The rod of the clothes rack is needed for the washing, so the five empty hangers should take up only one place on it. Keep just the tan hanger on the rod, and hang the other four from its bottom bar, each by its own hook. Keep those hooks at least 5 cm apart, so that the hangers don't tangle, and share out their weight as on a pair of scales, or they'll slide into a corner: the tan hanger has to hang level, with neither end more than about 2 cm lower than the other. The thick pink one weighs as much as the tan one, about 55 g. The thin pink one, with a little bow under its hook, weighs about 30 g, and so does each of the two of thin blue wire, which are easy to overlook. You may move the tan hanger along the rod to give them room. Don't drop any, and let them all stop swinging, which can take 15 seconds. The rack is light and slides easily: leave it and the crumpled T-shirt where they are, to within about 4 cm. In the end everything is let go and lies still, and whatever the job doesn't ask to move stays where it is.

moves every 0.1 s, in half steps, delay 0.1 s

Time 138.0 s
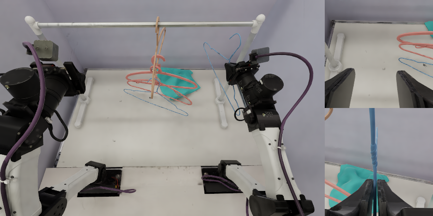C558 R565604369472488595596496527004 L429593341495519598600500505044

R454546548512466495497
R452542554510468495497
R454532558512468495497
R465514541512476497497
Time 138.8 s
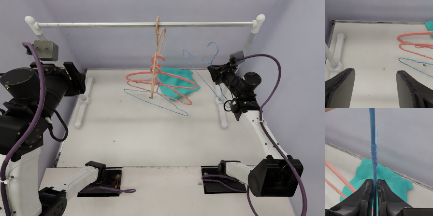C558 R554623384448491585585494552004 L429593341495519598600500505044

R462488553510476497497
R456472554514474497497
R447472568516470497497
R458486551512478497497
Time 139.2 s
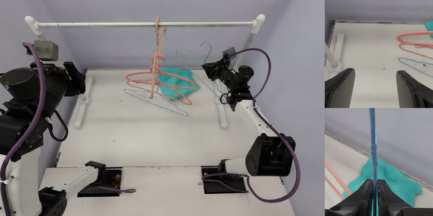C558 R551628394439493579579495561004 L429593341495519598600500505044

R450496548508474497497
R439490547508470499497
R430480558512466499497
R422496558508460499497
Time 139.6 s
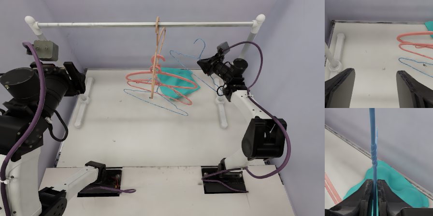C558 R546630403431494572572495569004 L429593341495519598600500505044

R416508551504456500497
R430502534504462502497
R429500522502460504497
R429500514500456504497
